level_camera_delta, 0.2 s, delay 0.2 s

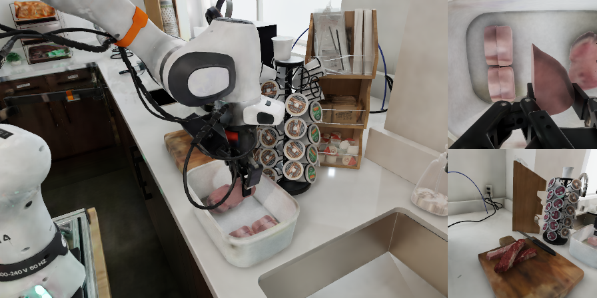R 7 406 533, -2 100 0, -45 -1 89, 42. Camera 512, -4 50 87, 100 8 0

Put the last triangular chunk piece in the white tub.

R503552503500497498462
